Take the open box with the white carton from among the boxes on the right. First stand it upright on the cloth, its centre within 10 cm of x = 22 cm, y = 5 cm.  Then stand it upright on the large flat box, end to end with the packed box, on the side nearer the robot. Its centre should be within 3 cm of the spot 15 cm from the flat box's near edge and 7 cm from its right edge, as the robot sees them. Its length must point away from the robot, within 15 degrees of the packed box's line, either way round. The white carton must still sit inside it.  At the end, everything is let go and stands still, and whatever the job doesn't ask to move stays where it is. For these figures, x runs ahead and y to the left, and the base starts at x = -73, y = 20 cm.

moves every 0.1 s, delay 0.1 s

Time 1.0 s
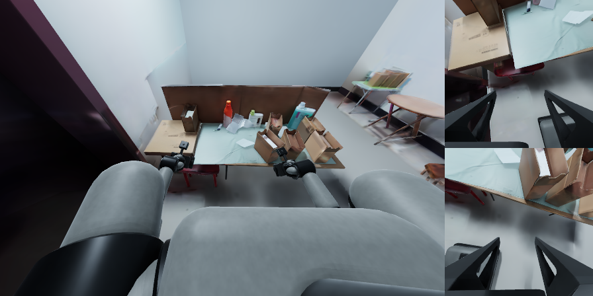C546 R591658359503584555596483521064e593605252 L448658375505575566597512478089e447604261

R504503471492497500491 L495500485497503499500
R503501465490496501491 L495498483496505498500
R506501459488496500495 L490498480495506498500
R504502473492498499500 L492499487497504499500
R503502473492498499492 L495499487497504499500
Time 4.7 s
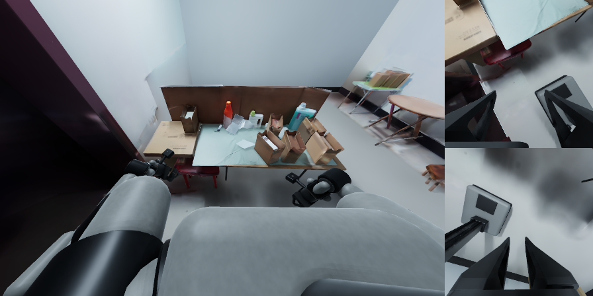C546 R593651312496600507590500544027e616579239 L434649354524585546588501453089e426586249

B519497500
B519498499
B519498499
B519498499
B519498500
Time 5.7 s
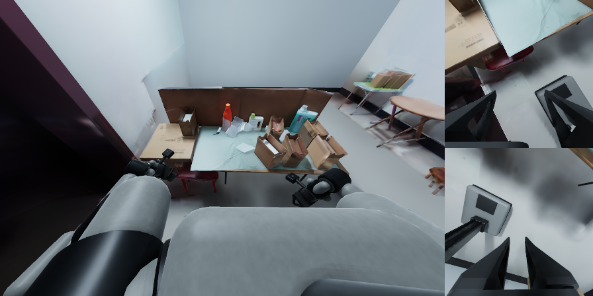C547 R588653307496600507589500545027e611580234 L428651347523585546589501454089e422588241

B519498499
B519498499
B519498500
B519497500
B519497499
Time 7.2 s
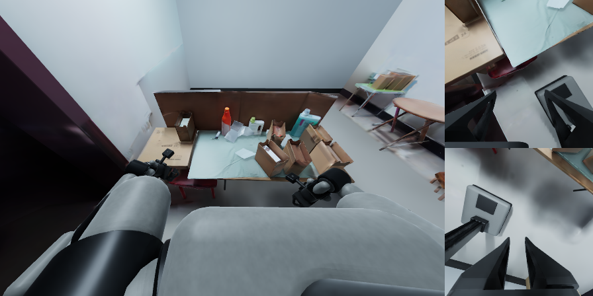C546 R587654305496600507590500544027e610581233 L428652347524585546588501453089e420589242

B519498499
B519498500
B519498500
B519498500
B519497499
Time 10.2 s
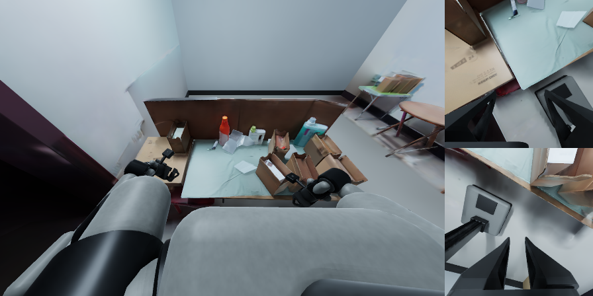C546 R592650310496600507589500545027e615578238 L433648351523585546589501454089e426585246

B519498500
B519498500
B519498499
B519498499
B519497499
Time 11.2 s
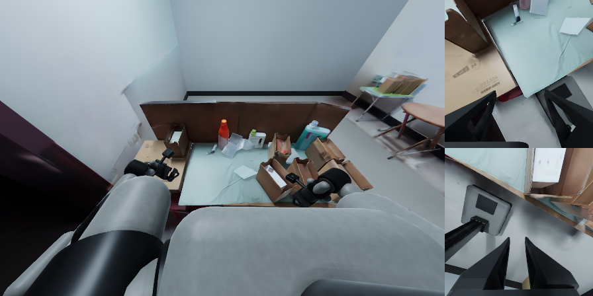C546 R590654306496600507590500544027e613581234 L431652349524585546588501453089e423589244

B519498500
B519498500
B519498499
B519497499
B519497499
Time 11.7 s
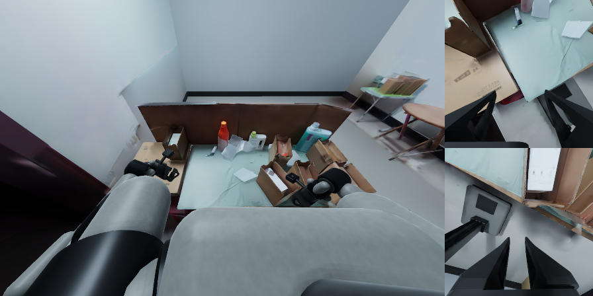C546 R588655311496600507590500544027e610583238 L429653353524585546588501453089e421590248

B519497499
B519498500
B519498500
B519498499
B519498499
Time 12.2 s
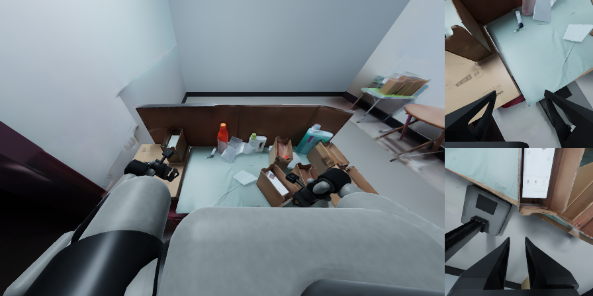C547 R589654307496600507590500544027e612581235 L431652349524585546588501453089e423589244

B519497500
B519497500
B519497499
B519498499
B519498500
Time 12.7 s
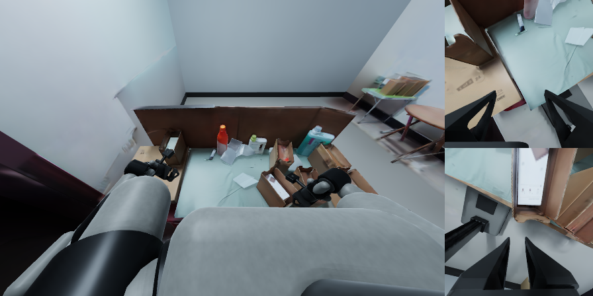C546 R586650304496600507590500544027e609577231 L427647345524585546588501453089e419585240

B519498500
B519498499
B519498499
B519498500
B519497500
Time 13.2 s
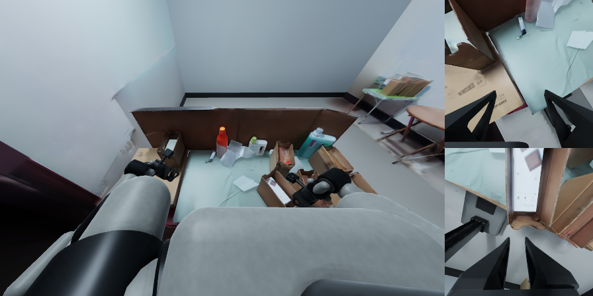C546 R592657307496600507590500544027e614585235 L433655349524585546588501453089e425592244

B520497499
B520497499
B520498499
B519498499
B519498500
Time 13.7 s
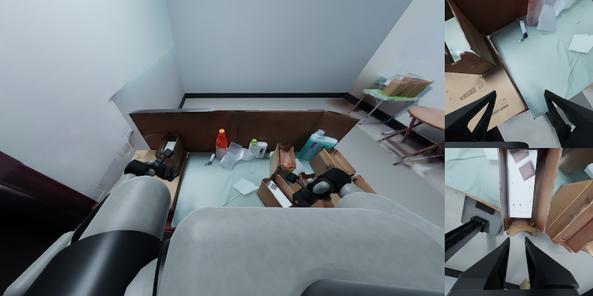C546 R590653308496600507590500544027e612580235 L431651351524585546588501453089e422588245

B519498500
B519497500
B519497500
B519497499
B519498499
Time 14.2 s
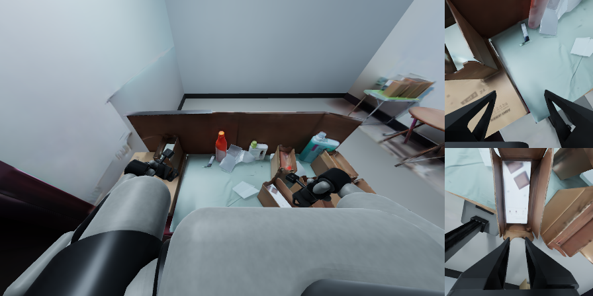C546 R593654307496600507589500545027e616581235 L433651348524585546589501454089e426589243

B519498499
B519498500
B519498500
B519498499
B519498499
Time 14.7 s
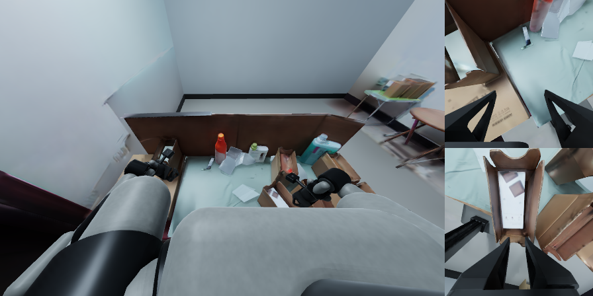C546 R590648308496600507589500545027e613575236 L431645349524585546589501454089e424583244

B519497500
B519497500
B519497499
B519498499
B519498500
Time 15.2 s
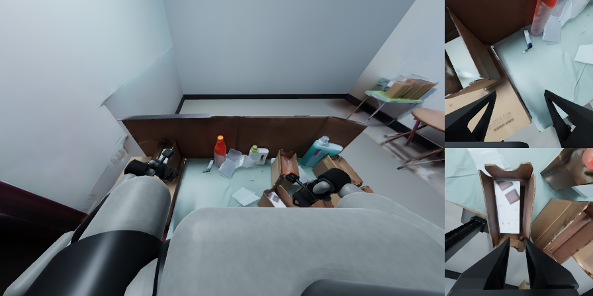C546 R587649307496600507590500544027e609576234 L429646350524585546588501453089e420584245

B519498500
B519498499
B519498499
B519497500
B520497499
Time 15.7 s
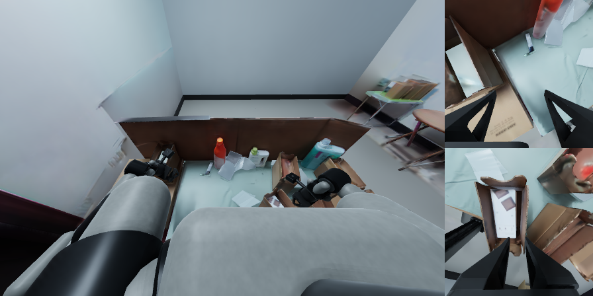C547 R589654300496600507590500544027e611581228 L430652343524585546588501453089e422589238

B520497499
B520498499
B515498500
B509499500
hold
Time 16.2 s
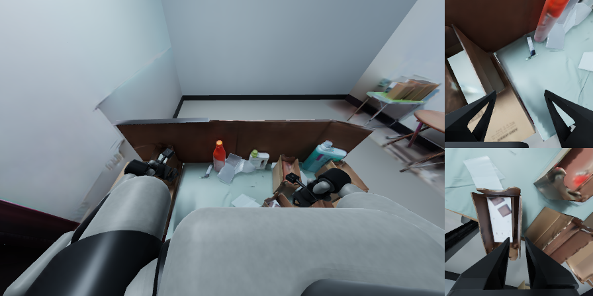C546 R589654307496600507590500544027e611581234 L430652349524585546588501453089e422589244

hold
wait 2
R503513499499502500500
R506526498498503499500
R507534496497503499500
R506533498498502499500e501499513
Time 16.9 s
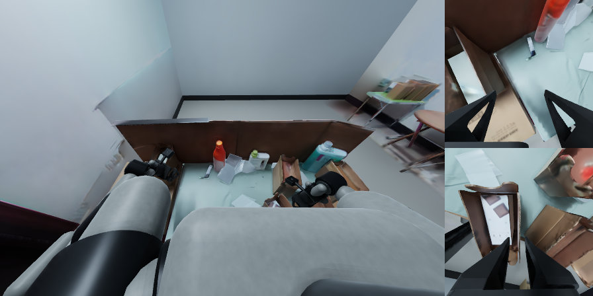C546 R590662304496600503591502541027e610581235 L430650349524585546588501453089e421588244

R505518503e504496512
R504519501499500498500
R504527501
R503521500499500499500
R502517499
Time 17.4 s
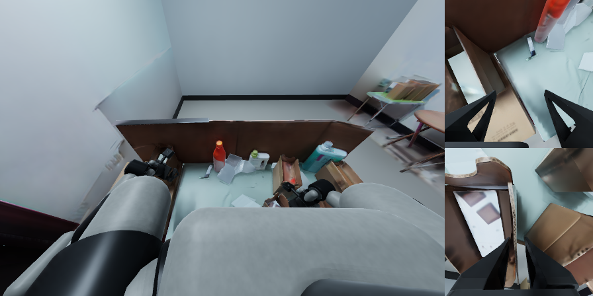C546 R592674303499600501592500540027e610581239 L430650349524585546588501453089e421588244

R501519502499500499500
R501518502
R498513502
R498507505
R500505504
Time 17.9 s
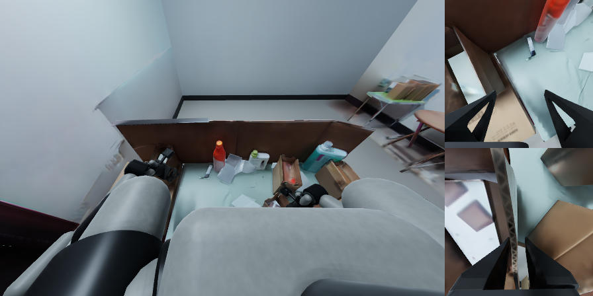C546 R593682302500600499592500540027e608584242 L430650349524585546588501453089e421588244

R499503502501500501473
R498501501500500501473
R499501501500500500487
hold
hold
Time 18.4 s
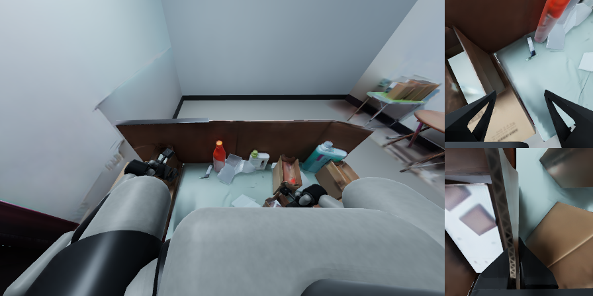C546 R593683303500600499592500540003e608584242 L430650349524585546588501453089e421588244

hold
R499490500
R499479500
R499471500
R500470500e512485497
R500482499e509489500
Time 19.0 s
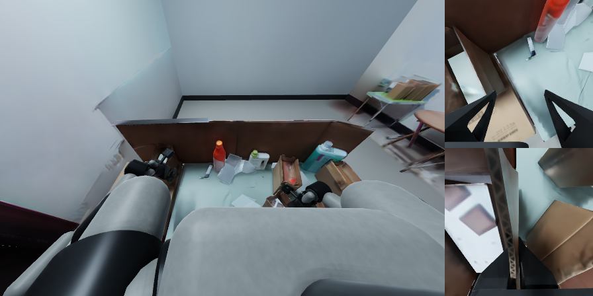C546 R592674303499600500592501539003e609582240 L430650349524585546588501453089e421588244

R501494498
hold
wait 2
R497495501500494500498
R495491504500489500498
R488489514501484501498
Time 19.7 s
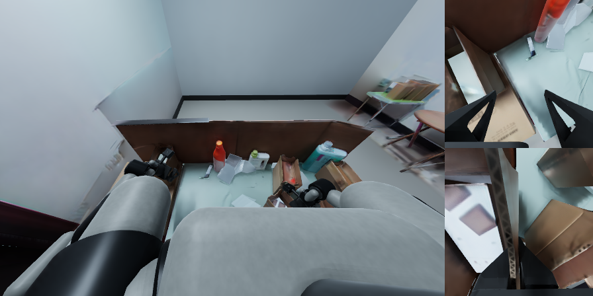C546 R592672301500600498590501543003e612578242 L430650349524585546588501453089e421588244

R483489524503482501498
R479489531504481502498
R477491534504481501498
R474492536504481502498
R473493536504481502498
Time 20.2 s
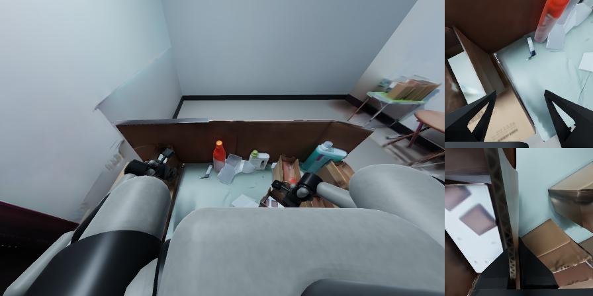C546 R581669311499600499569502573003e613572254 L430650349524585546588501453089e421588244

R482493527503489502498
R482494526503489502498
R476497526502485501498
R479497523502488501498
R476495525502488503498
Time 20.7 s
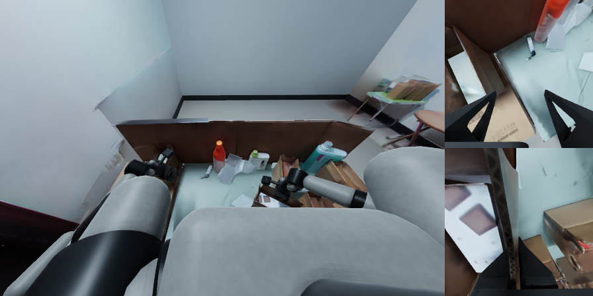C546 R572669320498600499551501586003e609571264 L430650349524585546588501453089e421588244

R473496527502484502498
R480496524502488501498
R475495522502488502498
R471497523501484502498
R476497522501487501498
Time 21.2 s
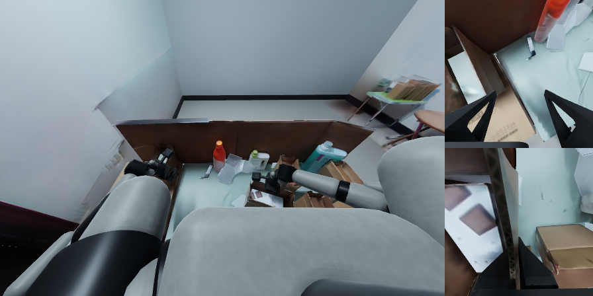C546 R562669330496600500529501596003e604571273 L430650349524585546588501453089e421588244

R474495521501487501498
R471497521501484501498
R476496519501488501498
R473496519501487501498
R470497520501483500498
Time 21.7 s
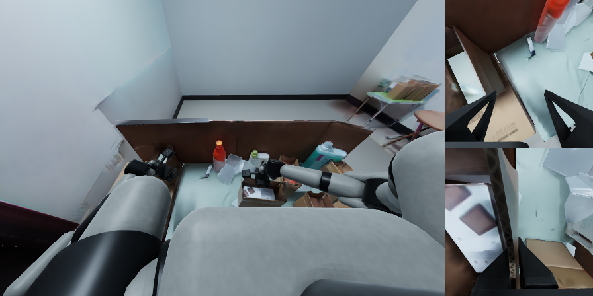C546 R551668338496600499507501600003e597571281 L430650349524585546588501453089e421588244

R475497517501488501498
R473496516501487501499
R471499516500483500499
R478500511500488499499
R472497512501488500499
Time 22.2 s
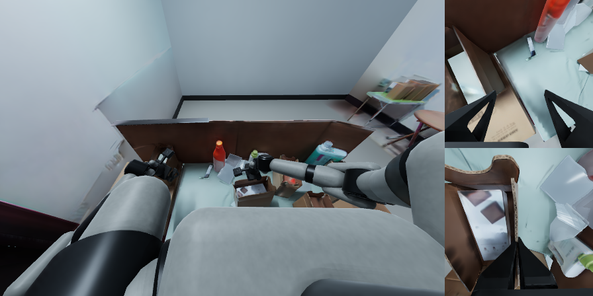C546 R540668346496600498486501599002e590571288 L430650349524585546588501453089e421588244

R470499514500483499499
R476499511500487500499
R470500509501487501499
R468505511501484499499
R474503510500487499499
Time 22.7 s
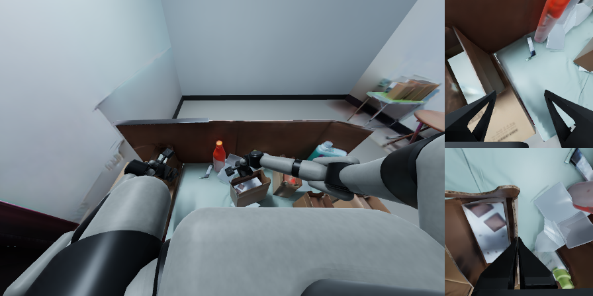C546 R528669352499600499461501592002e579572294 L430650349524585546588501453089e421588244

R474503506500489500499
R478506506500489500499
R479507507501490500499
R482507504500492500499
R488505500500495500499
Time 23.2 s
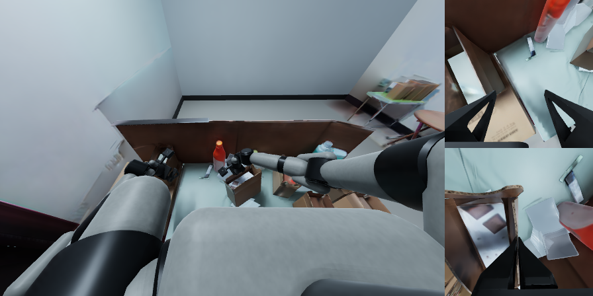C546 R519671357500600500448500585002e570573298 L430650349524585546588501453089e421588244

R490506497
R491509497
R490510497
R491511494
R492511492
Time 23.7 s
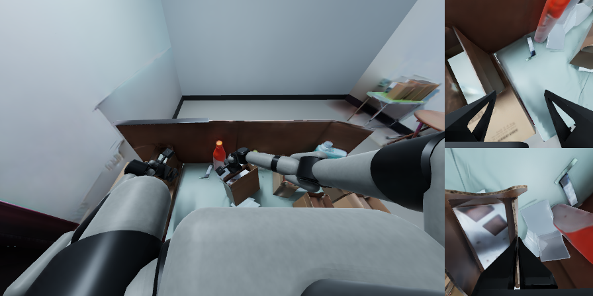C546 R515672360500600502446498584002e564574299 L430650349524585546588501453089e421588244

R493512492
R494512491
R495511489497499500499
R497509488497499500499
R499508489497499500499
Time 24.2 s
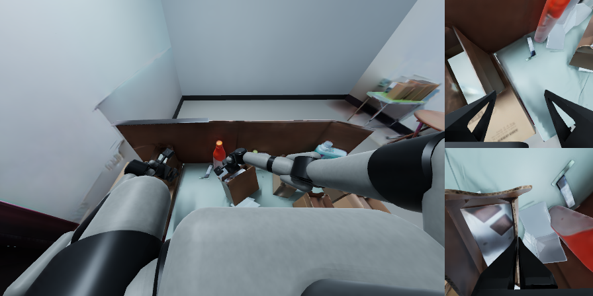C546 R513674361500600503446498584002e561574299 L430650349524585546588501453089e421588244

R500507491
R500507491
R500507491
R500506491
R500505493
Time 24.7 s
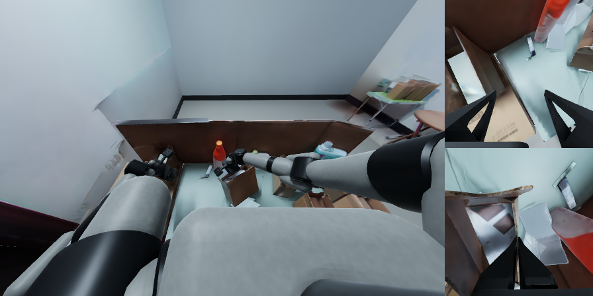C546 R513675360500600501445498584002e561575299 L430650349524585546588501453089e421588244

R500503496
R500502496
R501502497
R501502497
R501502497
R501502497
R501502497
R501502497
R501502497
R501502497
R501502498
R501502498
R497501499
R492500500499499499499
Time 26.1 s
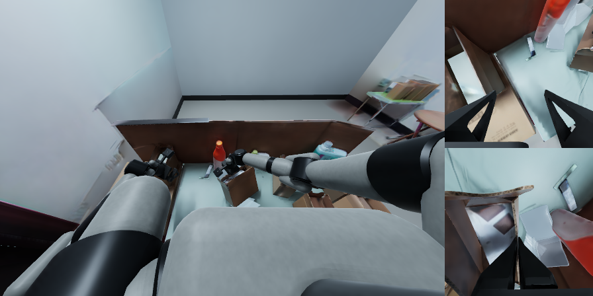C546 R512675359499600501445499583002e560575299 L430650349524585546588501453089e421588244

R488499502
R487498504
R486496506
R485495507502499501499
R484493509
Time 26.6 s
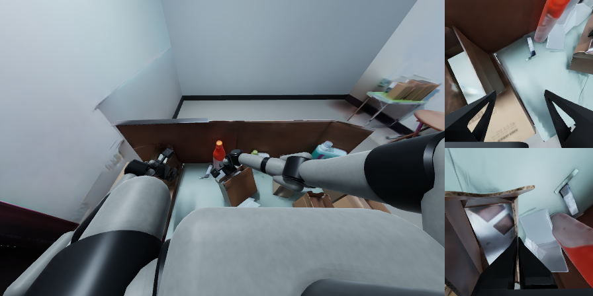C546 R508676358501600498444502583002e554575300 L430650349524585546588501453089e421588244

R483492511
R487492511
R487491511502499502499
R487490512503499502499
R485489513503499501499
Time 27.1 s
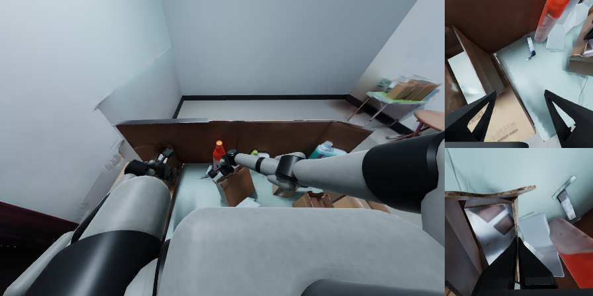C546 R505677358502600497443503582002e550575300 L430650349524585546588501453089e421588244

R486489513503499501499
R484488514503499502499
R487489514503499502499
R487488514504500502499
R490489512504500501499
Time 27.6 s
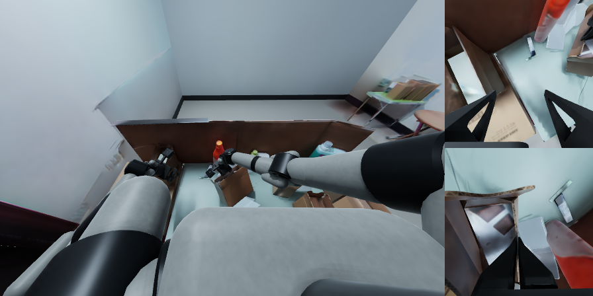C546 R501677359502600496442504581002e545574301 L430650349524585546588501453089e421588244

R494490512504500501499
R495490513504500501499
R496490513504501501499
R496490513504501501499
R496492511503501501499
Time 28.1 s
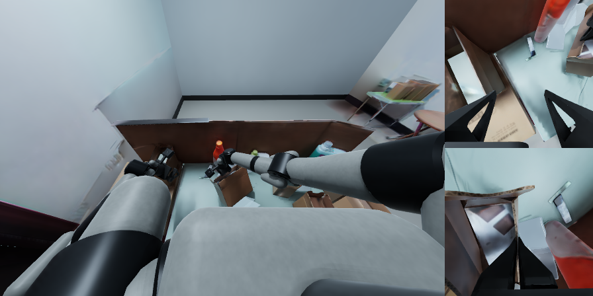C546 R500676359501600497443503582002e545574301 L430650349524585546588501453089e421588244

R497494508
R498496506
R500499503
hold
hold
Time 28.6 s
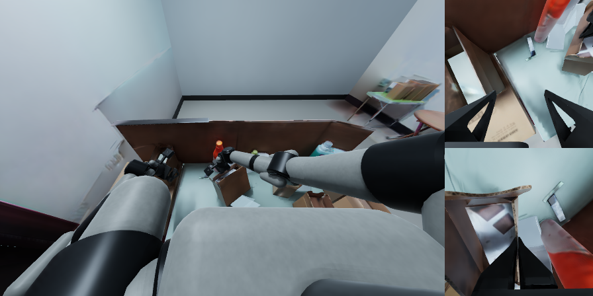C546 R499675361500600499442501582002e544573301 L430650349524585546588501453089e421588244

hold
hold
R499499502
R498497503
R497496504
R496496503
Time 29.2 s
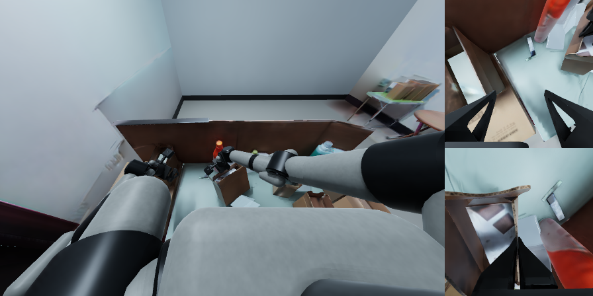C546 R499674362501600500443501582002e543572302 L430650349524585546588501453089e421588244

R496496503
R496497502
R497498501
R498499499
R499500498
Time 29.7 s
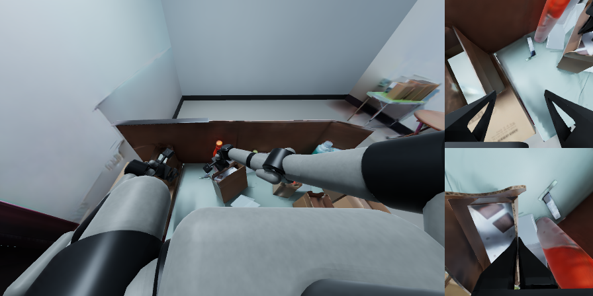C546 R497672364500600500443500582002e541571302 L430650349524585546588501453089e421588244

R500501498
R500501498
R499501497
R499500498
R500501498
R501501498
R501501499
hold
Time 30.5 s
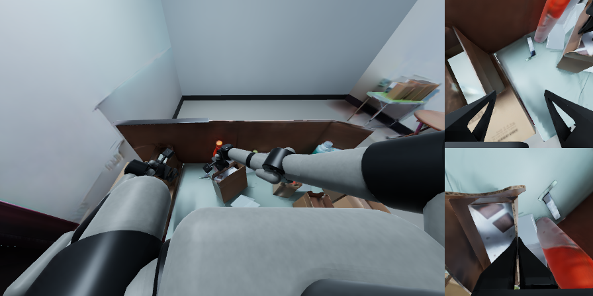C546 R497672364501600500443500582002e541571302 L430650349524585546588501453089e421588244

hold
hold
R502500496
R504498494
R507497494
R509498495
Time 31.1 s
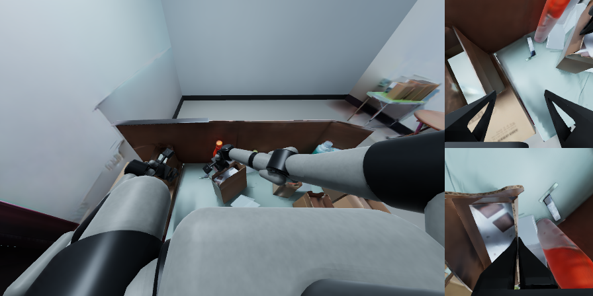C546 R498671362500600500441500581002e544571302 L430650349524585546588501453089e421588244

R509499495
R510499494
R510500493
R510500493
R510500494
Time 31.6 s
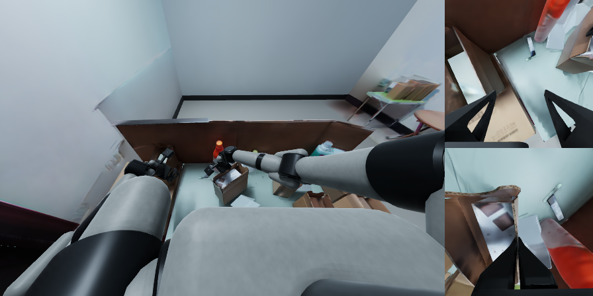C546 R500670359500600500442500581002e553573301 L430650349524585546588501453089e421588244

R509500494
R507501496
R507502497
R508501496
R508501496
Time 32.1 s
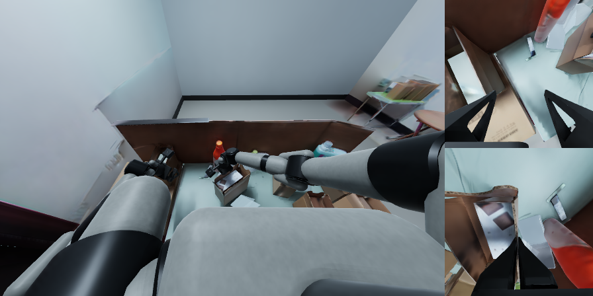C546 R502670356500600500442500581002e558574300 L430650349524585546588501453089e421588244

R508501496
R508501495
R507501496
R506502498
R505502500
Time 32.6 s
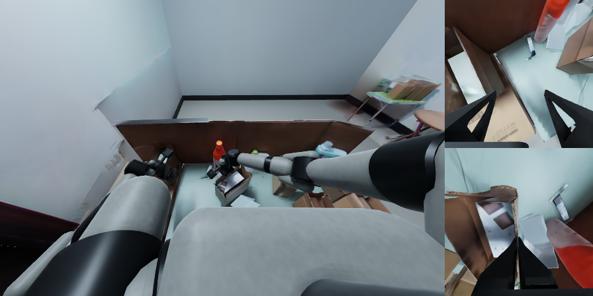C546 R504670354500600500442500581002e561574299 L430650349524585546588501453089e421588244

R505502500
R504502500
R503502500
R502501500
hold
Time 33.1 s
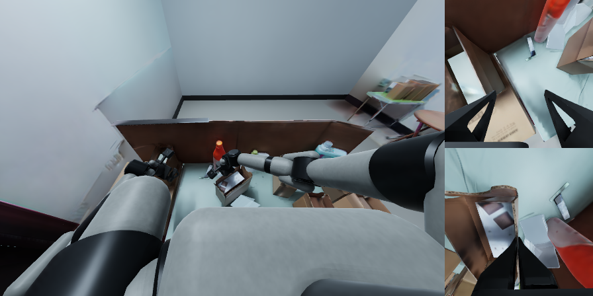C546 R504670354500600500442500582002e561574299 L430650349524585546588501453089e421588244

hold
hold
R501500500500500500525
R501500500500500500525
R500500500500500500519
R497499500
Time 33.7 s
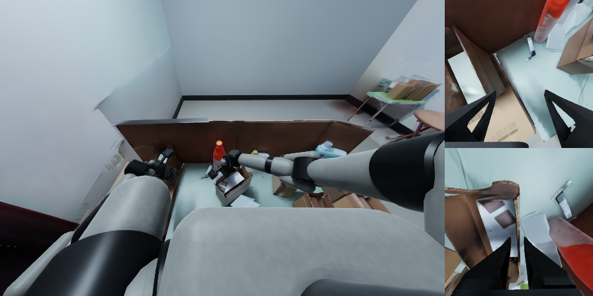C546 R506671354501600500443501582025e562573299 L430650349524585546588501453089e421588244

R497499500
R498499500
R498499500
R500487502499499502500
R503475504497499504500
R515469505497500505500
R528473502496500505500
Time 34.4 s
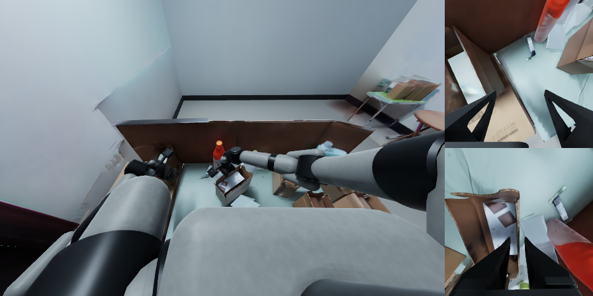C546 R505664353496600496442501581025e565571299 L430650349524585546588501453089e421588244

R529482500497500503500
R532490497498500502540 L509501499499501500494
R533493491498499503540 L518502498498503501494
R536493490498499503540 L525503496497504502500
R529496496499500501531 L513500499498502502500
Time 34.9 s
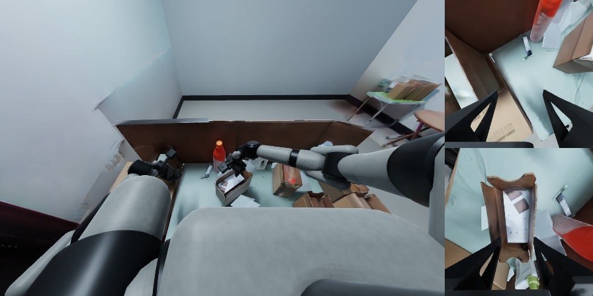C546 R520657349489599490442502581070e582565296 L437652347526587542586499450083e422588245

R527497496500500502520 L517499500498502503493
R527494493499499504508 L526501498496503503493
R535494492499500503500 L536501497496505503500
R528497497 L519499500498502503500
R528498496499500502500 L519498501499502503493
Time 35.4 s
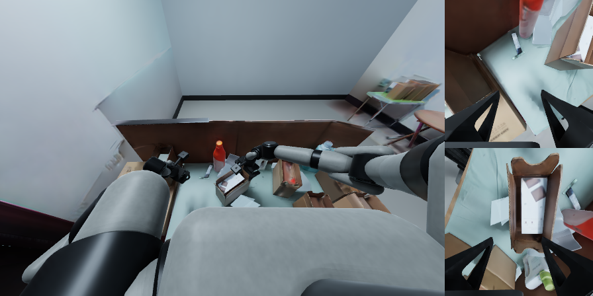C546 R533655346487598488443502582089e592561292 L448653345525590536583499445076e422588249

R526494493499498504500 L525500499497503504493
R535495492499500504500 L536501497496505503500
R528499494 L520498501498503502500
R526498495499500502500 L519497503499503503492
R526496491498499504500 L526500499497503504492
